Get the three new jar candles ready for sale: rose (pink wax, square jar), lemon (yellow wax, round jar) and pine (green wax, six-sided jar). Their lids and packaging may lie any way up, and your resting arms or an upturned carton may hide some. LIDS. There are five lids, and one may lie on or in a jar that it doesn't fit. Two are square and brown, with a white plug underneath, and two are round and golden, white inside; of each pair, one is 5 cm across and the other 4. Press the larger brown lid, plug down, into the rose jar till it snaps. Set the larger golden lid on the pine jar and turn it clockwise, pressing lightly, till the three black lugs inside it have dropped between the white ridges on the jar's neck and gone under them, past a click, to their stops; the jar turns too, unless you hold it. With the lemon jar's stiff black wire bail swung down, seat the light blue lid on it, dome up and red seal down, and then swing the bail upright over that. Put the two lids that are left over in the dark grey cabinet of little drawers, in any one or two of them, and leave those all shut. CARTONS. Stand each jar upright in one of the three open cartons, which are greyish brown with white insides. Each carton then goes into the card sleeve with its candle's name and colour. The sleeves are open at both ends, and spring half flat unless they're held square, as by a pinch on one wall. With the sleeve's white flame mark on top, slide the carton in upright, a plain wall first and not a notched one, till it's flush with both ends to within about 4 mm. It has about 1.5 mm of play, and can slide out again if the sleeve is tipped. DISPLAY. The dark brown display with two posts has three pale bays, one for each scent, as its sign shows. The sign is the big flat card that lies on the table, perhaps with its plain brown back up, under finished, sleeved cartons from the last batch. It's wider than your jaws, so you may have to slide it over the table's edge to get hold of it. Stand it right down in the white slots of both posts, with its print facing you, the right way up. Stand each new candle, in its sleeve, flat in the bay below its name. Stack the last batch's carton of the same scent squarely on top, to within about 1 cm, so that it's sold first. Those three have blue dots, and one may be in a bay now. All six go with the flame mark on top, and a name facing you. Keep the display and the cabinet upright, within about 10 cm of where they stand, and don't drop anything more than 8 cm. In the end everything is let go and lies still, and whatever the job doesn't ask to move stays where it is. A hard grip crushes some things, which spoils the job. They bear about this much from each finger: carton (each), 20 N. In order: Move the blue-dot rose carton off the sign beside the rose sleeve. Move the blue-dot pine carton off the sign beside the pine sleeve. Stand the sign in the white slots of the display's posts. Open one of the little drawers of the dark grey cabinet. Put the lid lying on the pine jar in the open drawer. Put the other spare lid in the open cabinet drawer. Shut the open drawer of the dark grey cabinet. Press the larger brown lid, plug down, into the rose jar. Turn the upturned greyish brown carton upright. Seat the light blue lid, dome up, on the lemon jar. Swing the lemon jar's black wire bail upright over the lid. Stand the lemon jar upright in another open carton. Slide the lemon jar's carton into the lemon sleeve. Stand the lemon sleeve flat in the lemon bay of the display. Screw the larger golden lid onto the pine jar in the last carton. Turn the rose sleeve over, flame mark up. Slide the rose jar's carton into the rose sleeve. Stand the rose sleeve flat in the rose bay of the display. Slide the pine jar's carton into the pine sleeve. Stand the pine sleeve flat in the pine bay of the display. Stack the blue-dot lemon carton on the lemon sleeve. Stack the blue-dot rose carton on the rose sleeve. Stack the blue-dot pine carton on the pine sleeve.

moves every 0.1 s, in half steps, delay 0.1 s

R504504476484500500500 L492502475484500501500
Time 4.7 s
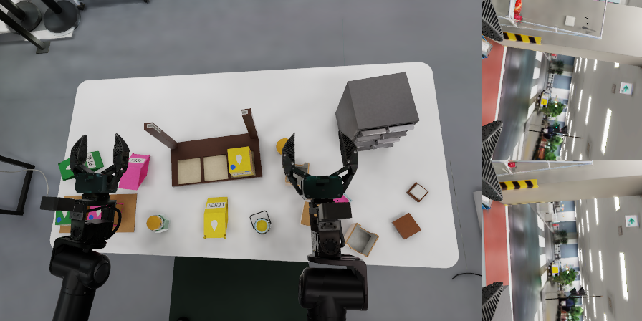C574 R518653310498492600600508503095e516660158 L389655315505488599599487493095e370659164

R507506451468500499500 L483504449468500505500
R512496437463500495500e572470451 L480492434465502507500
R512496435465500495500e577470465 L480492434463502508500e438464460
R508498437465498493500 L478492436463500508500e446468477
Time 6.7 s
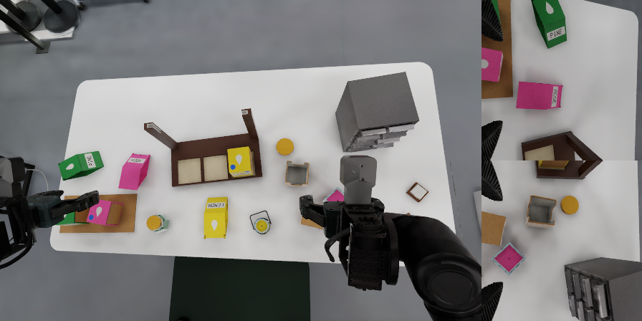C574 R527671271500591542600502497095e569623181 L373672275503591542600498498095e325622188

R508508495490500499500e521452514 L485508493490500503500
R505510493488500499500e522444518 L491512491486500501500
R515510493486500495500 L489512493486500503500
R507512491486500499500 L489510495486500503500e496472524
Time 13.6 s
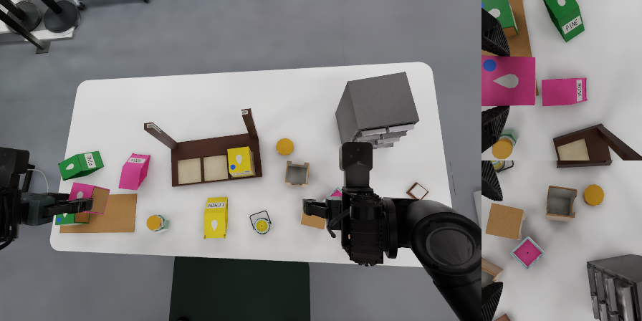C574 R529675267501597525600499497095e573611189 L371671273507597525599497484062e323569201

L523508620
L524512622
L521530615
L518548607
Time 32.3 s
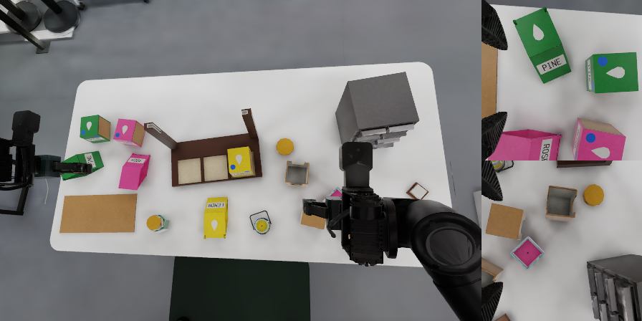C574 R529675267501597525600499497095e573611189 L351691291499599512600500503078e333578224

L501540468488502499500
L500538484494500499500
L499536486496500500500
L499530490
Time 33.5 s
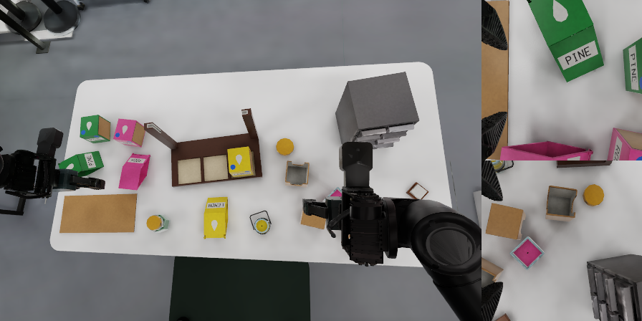C574 R529675267501597525600499497095e573611189 L352707281500600500600500502078e337583229

L498502502
hold
hold
L500518502
L500532502
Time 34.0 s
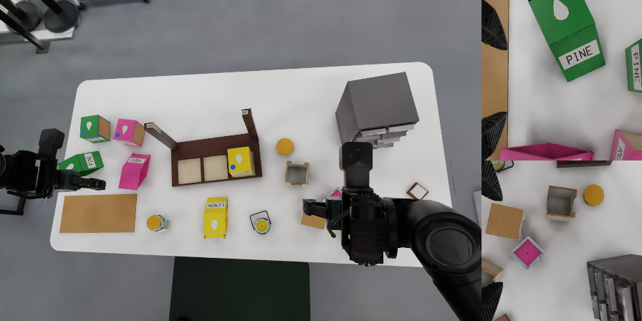C574 R529675267501597525600499497095e573611189 L352708281500600500600500502078e338584230

L500536498
L498526500
L500522502
L500518504
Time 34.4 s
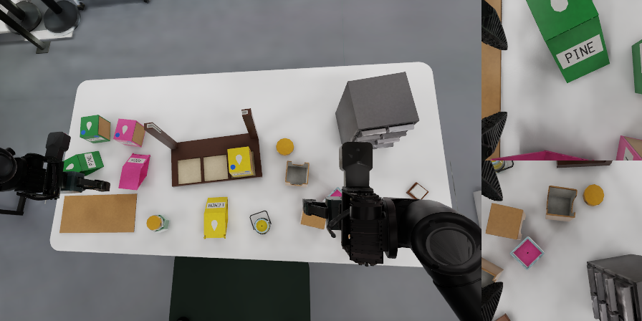C574 R529675267501597525600499497095e573611189 L352714281500600500600500502078e339587231

L502516502
L500512504
L502512504
L500510504
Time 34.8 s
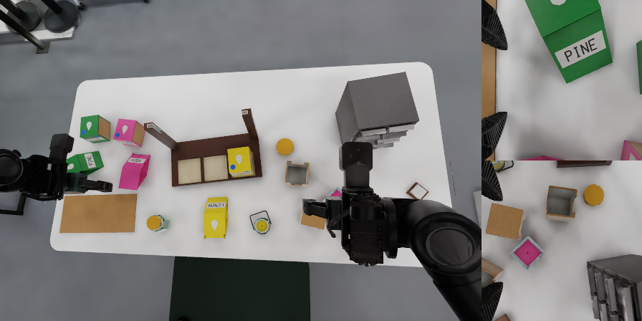C574 R529675267501597525600499497095e573611189 L352717281500600500600500502078e340589232

L502508502
L500506504
L502504504
hold
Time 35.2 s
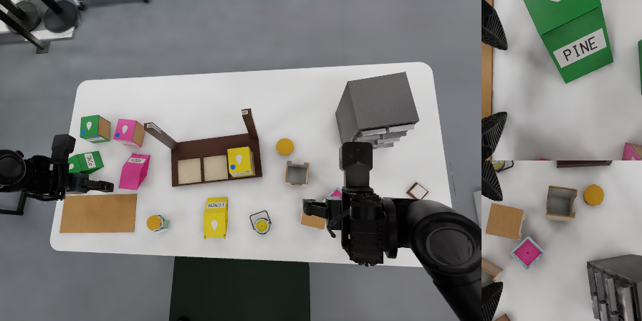C574 R529675267501597525600499497095e573611189 L352718281500600500600500502078e341590233

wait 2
L501500494
L501498486
L502498474
L499498470
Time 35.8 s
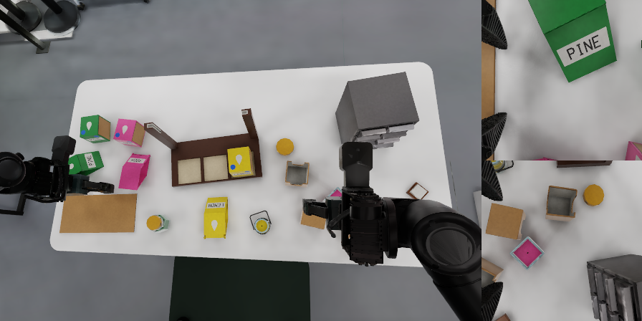C574 R529675267501597525600499497095e573611189 L352719279500600500600500502080e339589232

L501498466500502500500
L501498466
L501500464
L501500464500502498500
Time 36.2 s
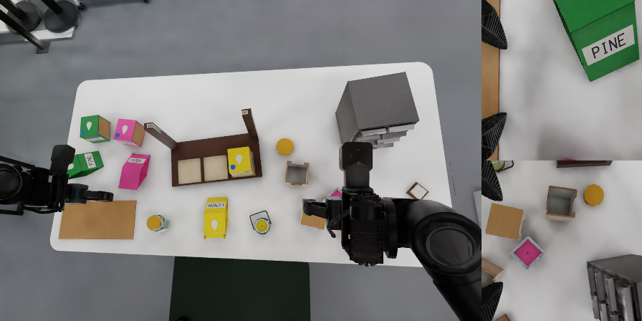C574 R529675267501597525600499497095e573611189 L352719273500600500600500501080e335588227

L501498464
L501498464
L501498464500502500500
L503498464
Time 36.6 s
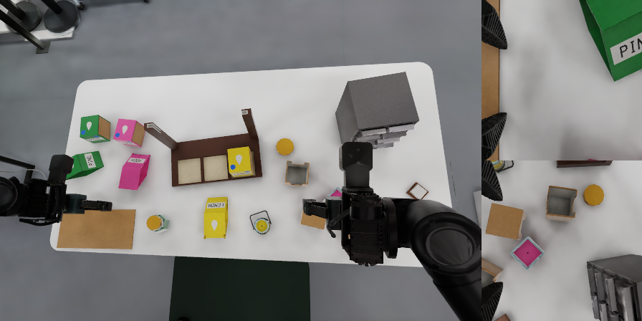C574 R529675267501597525600499497095e573611189 L352719266500600500600500499080e331588222

L503498468
L502500474
L500500478
L501498488
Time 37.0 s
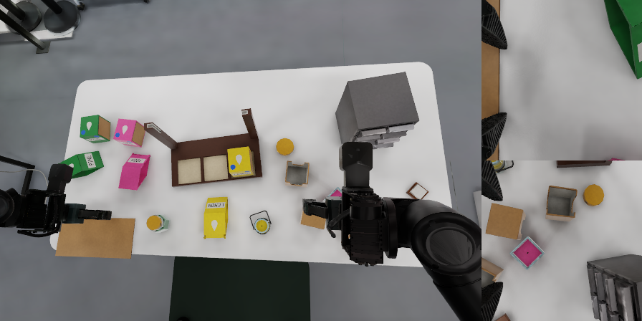C574 R529675267501597525600499497095e573611189 L352719260500600500600500498080e328588217

L501498490500502500500
L501498490
L499500484
L499500484
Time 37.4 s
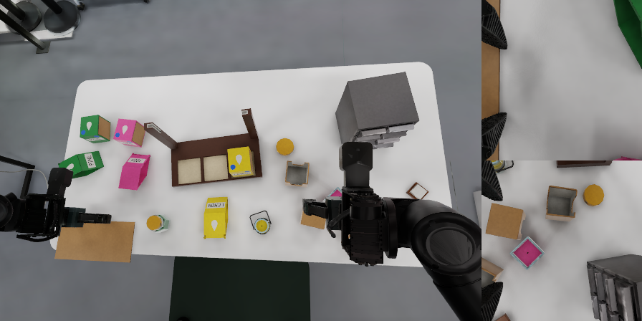C574 R529675267501597525600499497095e573611189 L352719257500600500600500497080e326588215

L499498486
L501498494
hold
hold
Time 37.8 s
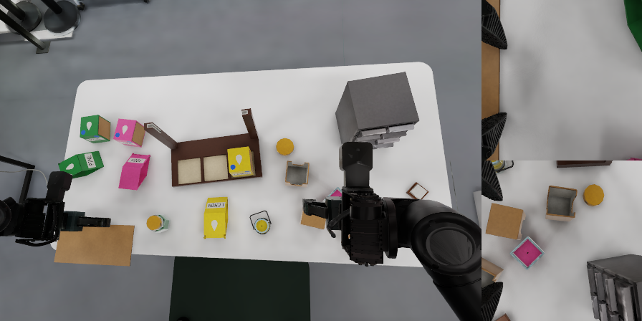C574 R529675267501597525600499497095e573611189 L352719255500600500600500498080e325588213

hold
L500484504
L501468506
L501448512
L501434516
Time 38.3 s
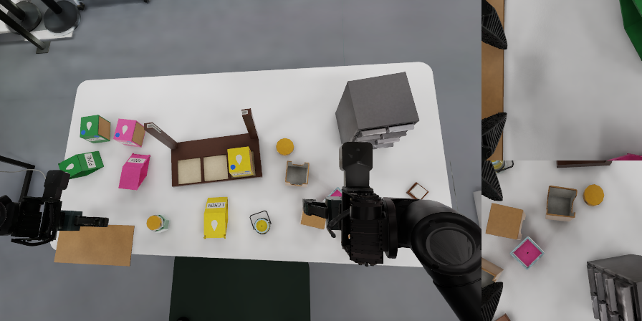C574 R529675267501597525600499497095e573611189 L352716255500600499600500497080e325587212

L501410510512514497494
L500392500522526494494
L505390489529530491488
L507392489537534492488
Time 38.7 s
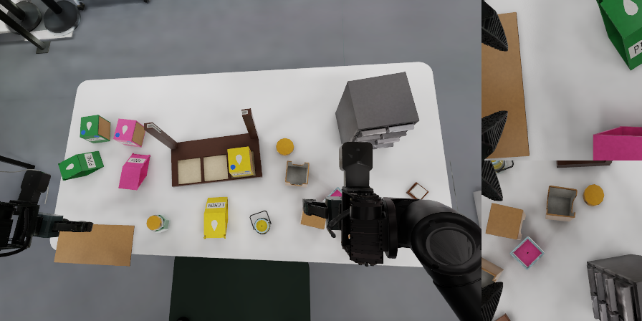C574 R529675267501597525600499497095e573611189 L351700254500600504599500487076e319586199

L509416485542540494488
L507436485546542498488
L506458475548542501488
L503468466553548505488e559456275
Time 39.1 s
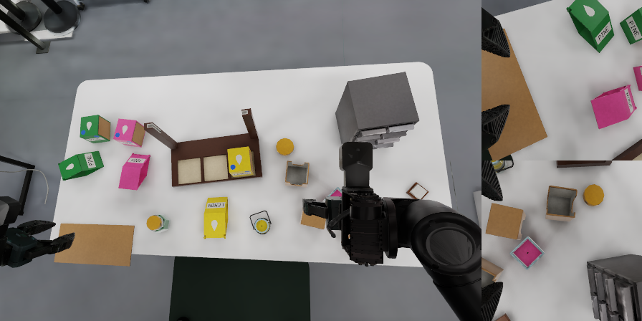C574 R529675267501597525600499497095e573611189 L351684251508595531591506459060e320608165

L496480440557558513488e581392251
L494486414558568521488e602360259
L498492392557572531488e613362297
L505498381558574537488e610384341
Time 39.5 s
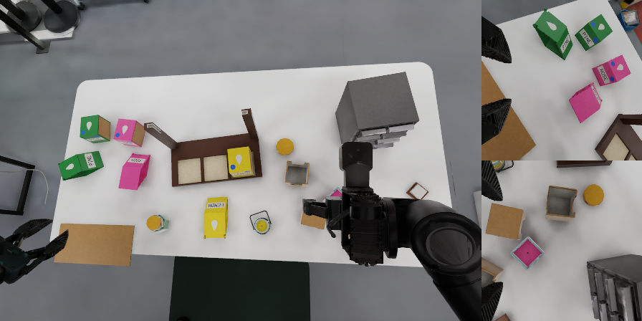C574 R529675267501597525600499497095e573611189 L349681253513581557584522449048e328605139

L512508372560570541488e601420380
L518516370562568540488e586462414
L524524369564562540488e574504437
L524528375566554540492e560540458
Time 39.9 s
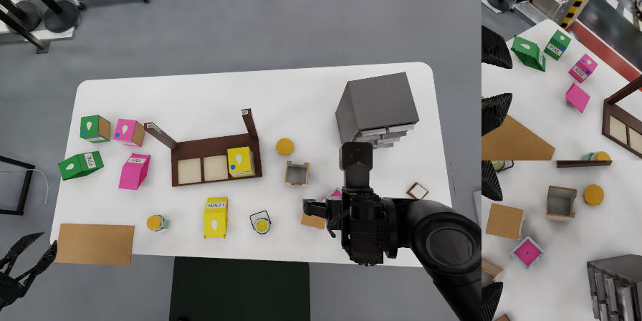C574 R529675267501597525600499497095e573611189 L345677244519558580554562443032e341596120

L522542387561544534495e550574477
L512552413555532529500e538596496
L495562448546518522500
L487564473542512520500
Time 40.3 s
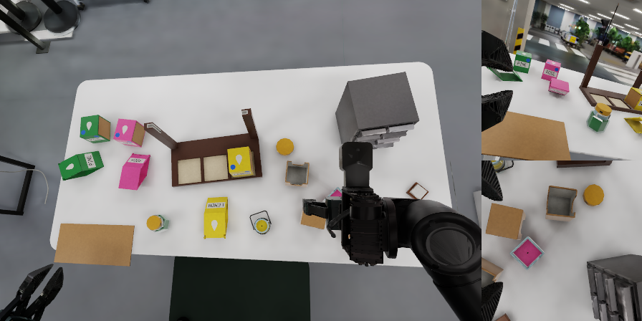C574 R529675267501597525600499497095e573611189 L349683226533528590520591464026e350608116

L488586481538506519500
L491606485534504517500
L497606488527502514500
L497598494523500510500
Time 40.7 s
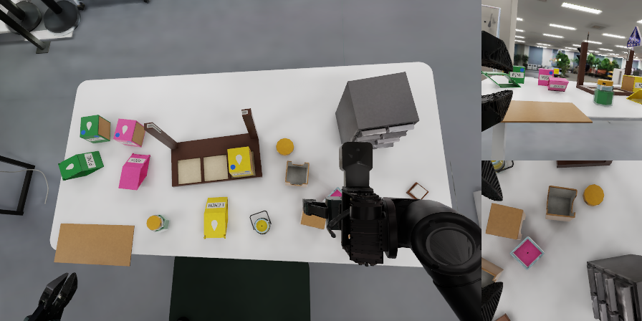C574 R529675267501597525600499497095e573611189 L347700221536508593505599489026e352627125

L498574496515500507500
L500552500509500505500
L498524502
L498510502
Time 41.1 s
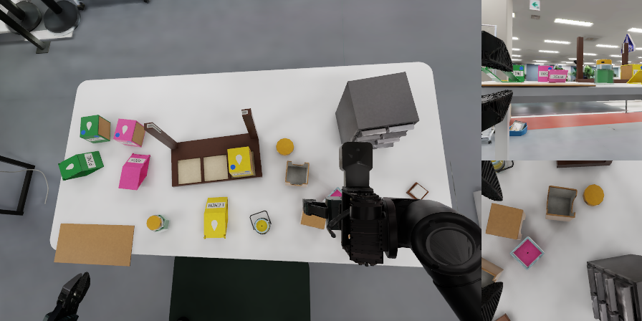C574 R529675267501597525600499497095e573611189 L347713220536500593500600500026e353638135

hold
hold
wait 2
L505502516
L511502529
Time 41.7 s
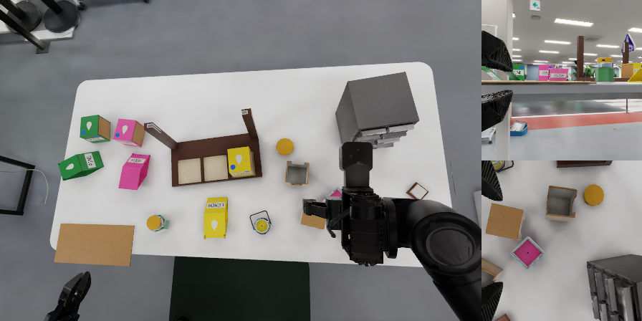C574 R529675267501597525600499497095e573611189 L347714220536501593500600500026e353639136

L515498535
L513498529
L510498523
L507498515
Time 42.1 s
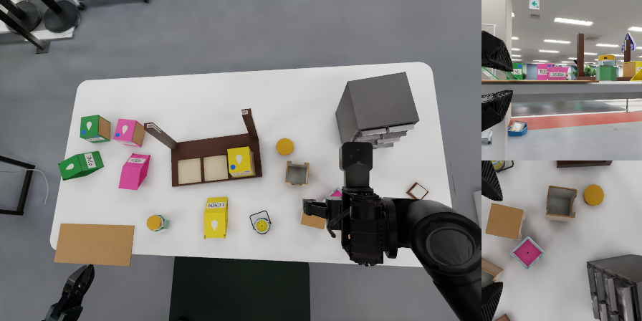C574 R529675267501597525600499497095e573611189 L349714226536501593499600500026e353640137

L507498511
L505500514
L505500516
L507498515
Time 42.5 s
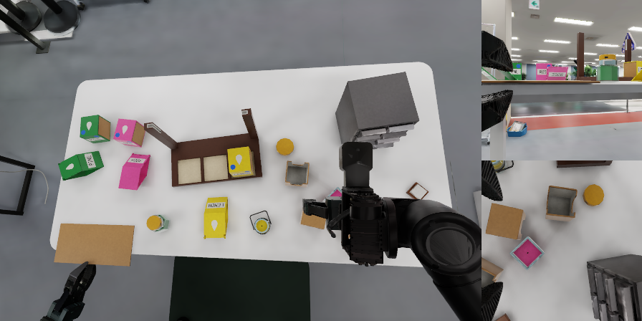C574 R529675267501597525600499497095e573611189 L350714228536501593499600500026e354641137

L507498515
L505500510
L503500506500500500475
L502500502500500500475
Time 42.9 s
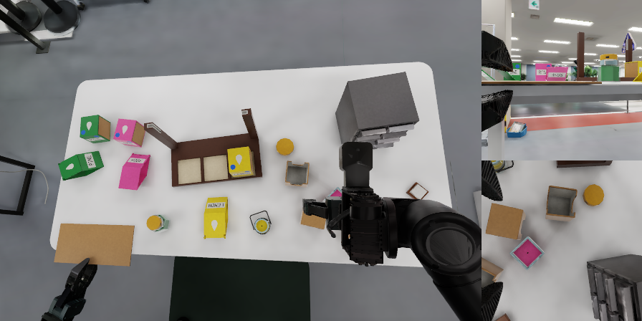C574 R529675267501597525600499497095e573611189 L351714231536500593500600500022e354641138

L502500500500500500482
hold
hold
hold
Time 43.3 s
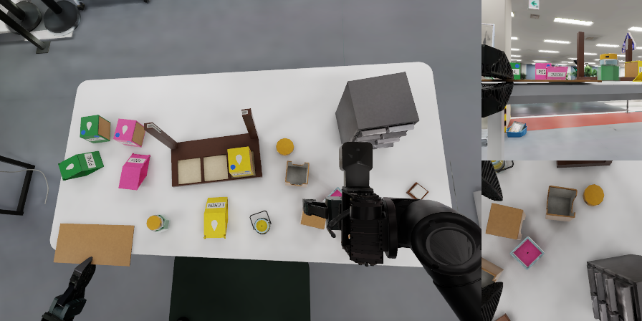C574 R529675267501597525600499497095e573611189 L351714231536500593500600500003e354641137

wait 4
L500484500
L500468500
L500442500
L500426500
L514406505498502500498
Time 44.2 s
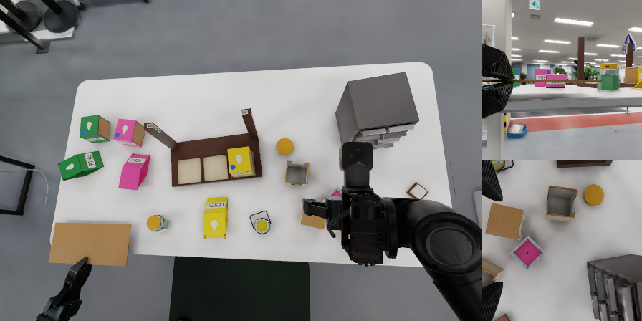C574 R529675267501597525600499497095e573611189 L351706231536501593500600499003e354637132

L529392511
L542378518496504498498
L546376520494504499498
L552378523490506499498
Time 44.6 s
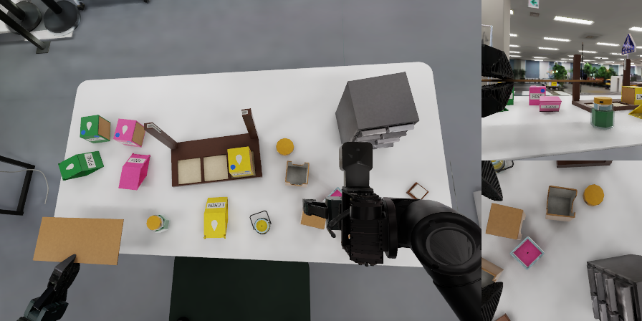C574 R529675267501597525600499497095e573611189 L357685235537504593501600496003e356625121

L559382525488506497498e492420463
L565384530484508496498e483416471
L571392529480510496498
L573390533478512496498
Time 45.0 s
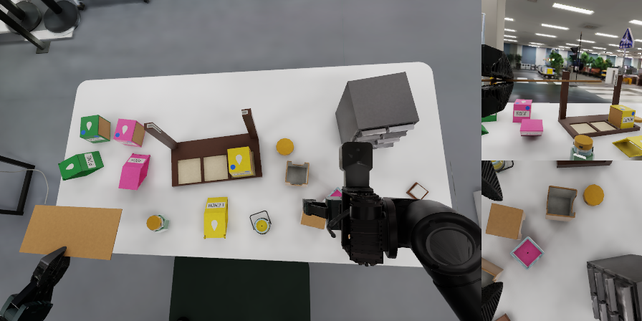C574 R529675267501597525600499497095e573611189 L369662241540513591504599484003e355611114

L576390535478512496498
L578398535476512496498
L578408535472512497498
L582428535467514495498
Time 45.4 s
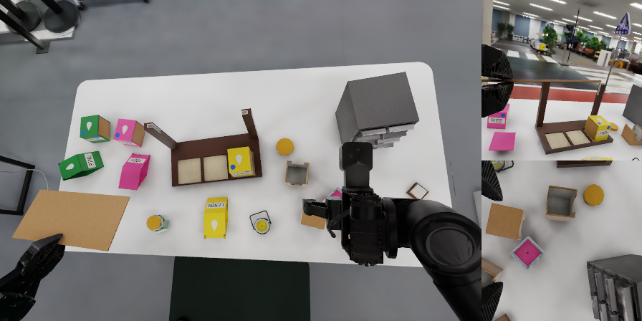C574 R529675267501597525600499497095e573611189 L382642249546528584508593465003e349600115

L584442536465516493498
L584460538461516492498
L584470540459518492498
L586484542455520492498
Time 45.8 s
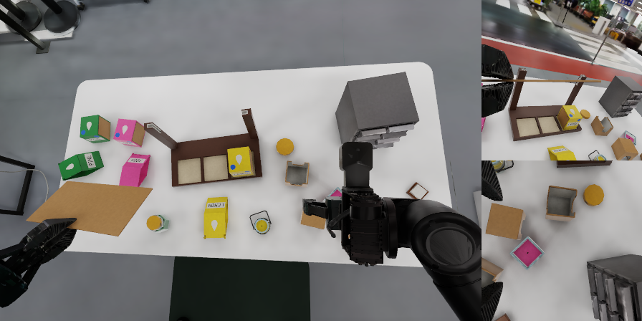C574 R529675267501597525600499497095e573611189 L398634256556547568511577437003e333598131

L585492544453520492498
L579502547453518492498
L573508547451518491498
L569524548449516491498
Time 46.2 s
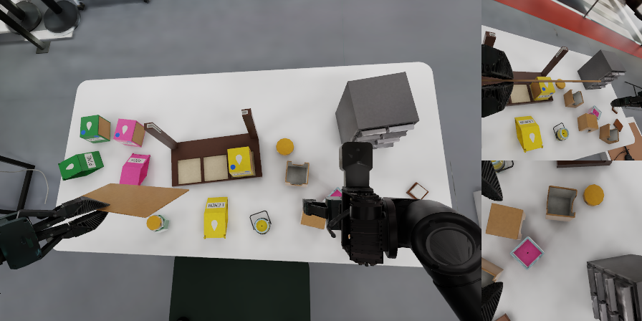C574 R529675267501597525600499497095e573611189 L415635263568563539507547412003e317594171

L565538546447514491498
L554550537453512492498
L543556532457510492498
L530546521467508495498
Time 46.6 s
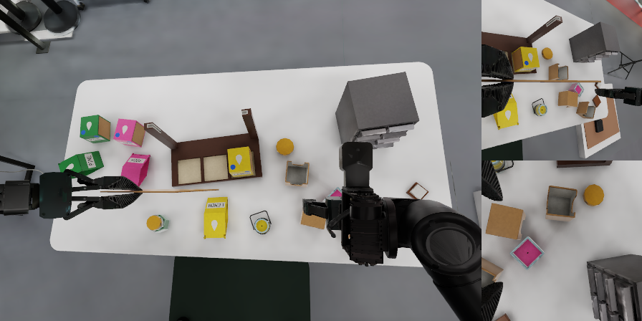C574 R529675267501597525600499497095e573611189 L428642270575566508499513401003e320584202

L520534516478504498498
L511516509490502499498
L503508506
hold
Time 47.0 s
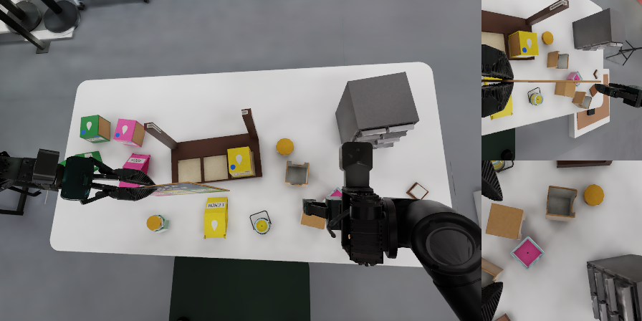C574 R529675267501597525600499497095e573611189 L431648272576565497497500400003e325583213

hold
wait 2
L503472508500500502498
L505446514498500504498
L511408529503498508498
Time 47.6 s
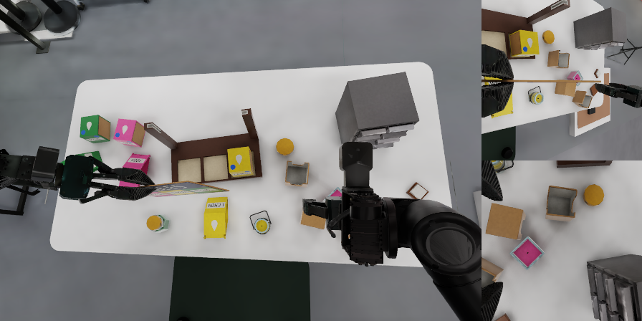C574 R529675267501597525600499497095e573611189 L431645272575566496497498400003e326581214

L512388539503498510498
L519394556505498514498
L523414572504496520498
L525452574502496522498
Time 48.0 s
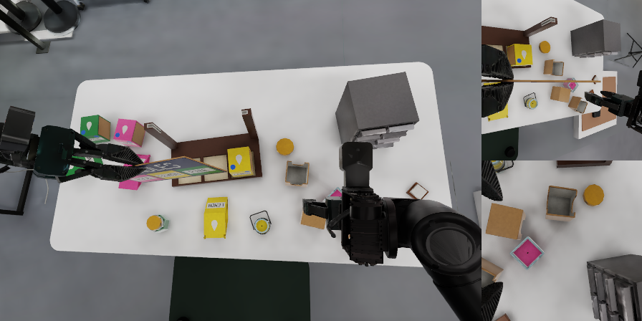C574 R529675267501597525600499497095e573611189 L433628280569572497499497400003e332571221

L527476576502496522498
L525494572500494522498
L519496552501496516498
L517498551501496516498
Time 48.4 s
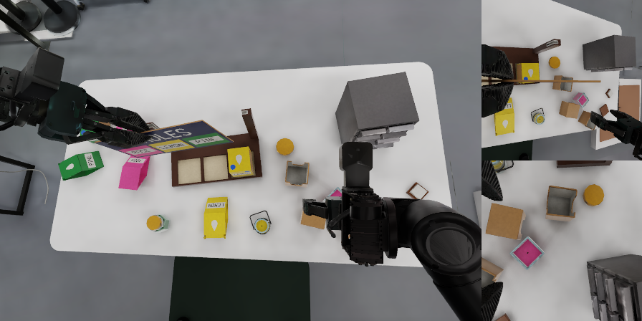C574 R529675267501597525600499497095e573611189 L438623294558582499502498400003e348562233

L518500563500494520498
L525500572500494522498
L517500553501496514498
L514516547501496514498e568490522
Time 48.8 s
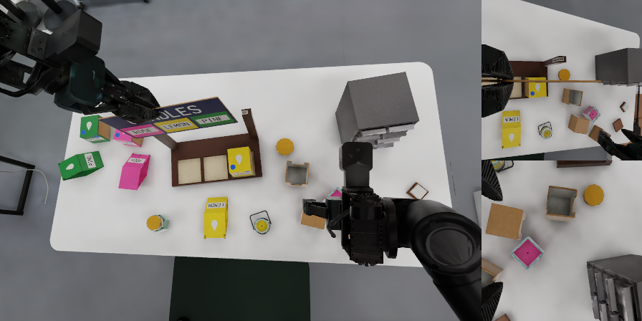C574 R529675267501597525600499497095e573611189 L442623306547588501505499400003e363558240

L512530547499496514498e572498523
L514532543499496514498
L510528537501496512498
L506518522501498508498
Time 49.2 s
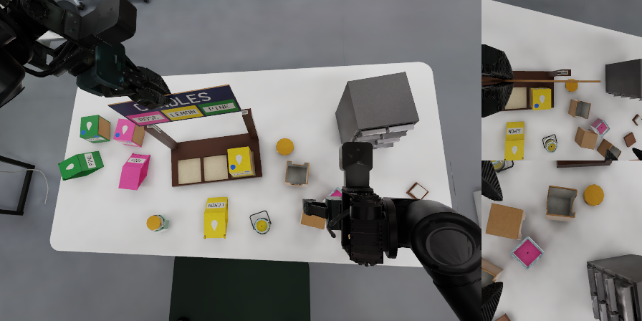C574 R529675267501597525600499497095e573611189 L445628314538592502507499400003e375558244

L505518512
L501518512
L501520510500498502498
L501518508
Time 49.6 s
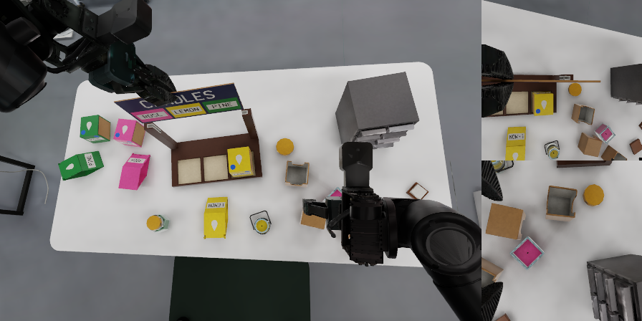C574 R529675267501597525600499497095e573611189 L445632317536593502508499400003e380560246

L503516506500500504498
L501514508
L502512504
L498514502
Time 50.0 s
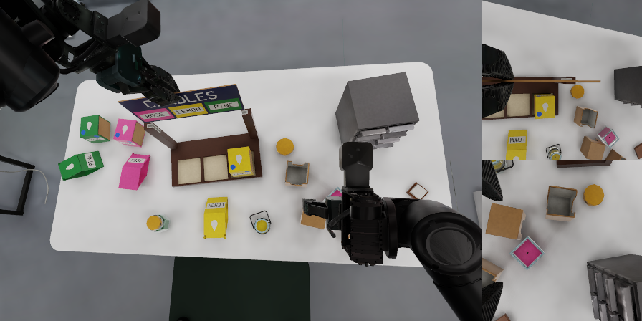C574 R529675267501597525600499497095e573611189 L446635318534594502508500400003e382561246

L498510502
L498504500
hold
hold
